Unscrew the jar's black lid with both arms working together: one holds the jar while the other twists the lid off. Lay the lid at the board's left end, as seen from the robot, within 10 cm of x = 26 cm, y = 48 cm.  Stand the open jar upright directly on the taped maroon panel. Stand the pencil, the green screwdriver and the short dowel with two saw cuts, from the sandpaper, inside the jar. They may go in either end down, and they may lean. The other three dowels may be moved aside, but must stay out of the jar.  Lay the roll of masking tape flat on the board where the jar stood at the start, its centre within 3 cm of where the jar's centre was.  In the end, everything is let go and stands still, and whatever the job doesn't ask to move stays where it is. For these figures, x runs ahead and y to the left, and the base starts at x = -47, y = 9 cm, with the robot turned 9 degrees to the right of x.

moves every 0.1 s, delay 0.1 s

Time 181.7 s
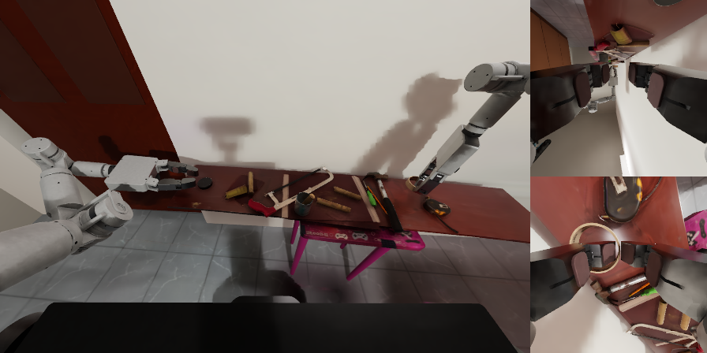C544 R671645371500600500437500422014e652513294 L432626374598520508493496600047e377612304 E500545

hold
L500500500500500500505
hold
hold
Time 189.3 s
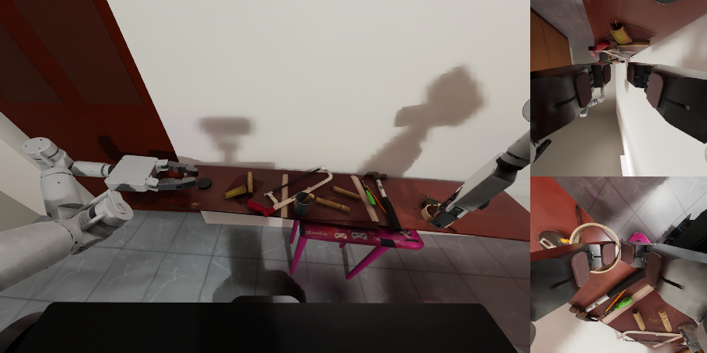C544 R660644332500600500420500440014e661493260 L432626374598520508493496600043e377612304 E500545

hold
hold
hold
hold
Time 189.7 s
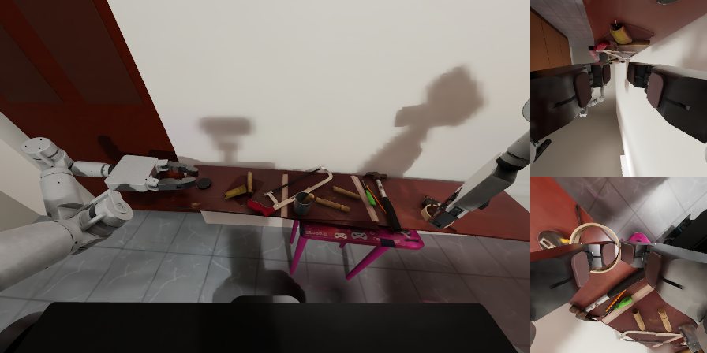C544 R660644332500600500420500440014e661493260 L432626374598520508493496600046e377612304 E500545

hold
hold
L500500500500500500505
hold
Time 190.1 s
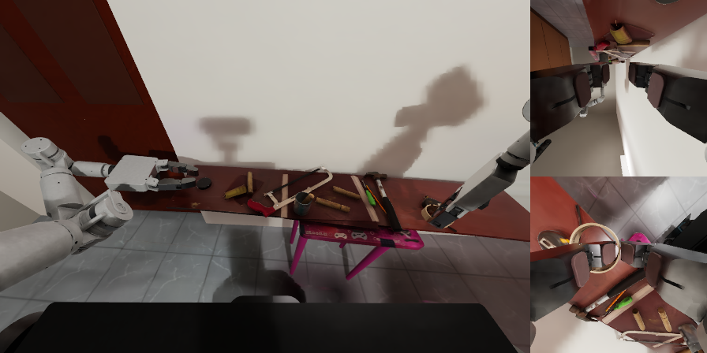C544 R660644332500600500420500440014e661493260 L432626374598520508493496600048e377612304 E500545

hold
L500500500500500500506
hold
hold
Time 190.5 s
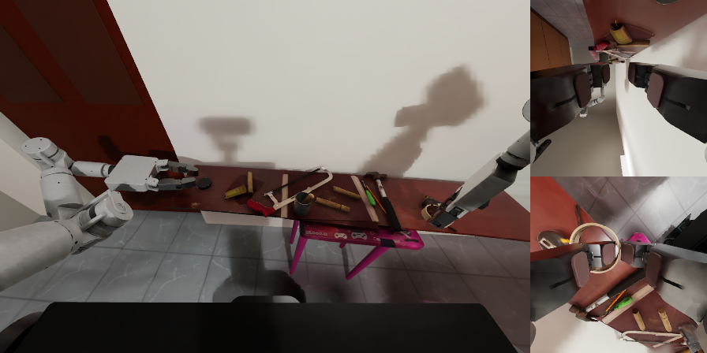C544 R660644332500600500420500440014e661493260 L432626374598520508493496600044e377612304 E500545

L500500500500500500505
hold
hold
L500499500500500500505
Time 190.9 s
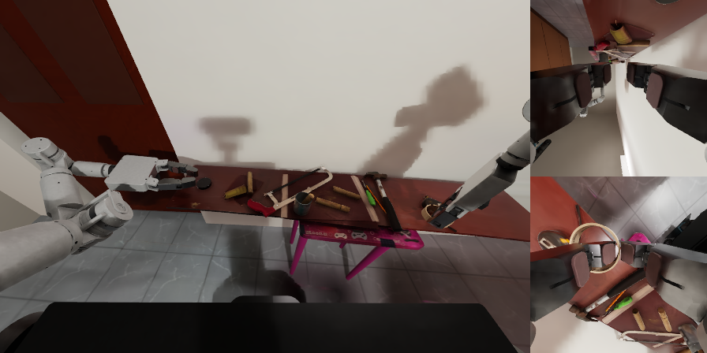C544 R660644332500600500420500440014e661493260 L432626374598520508493496600044e377612304 E500545

hold
hold
hold
hold
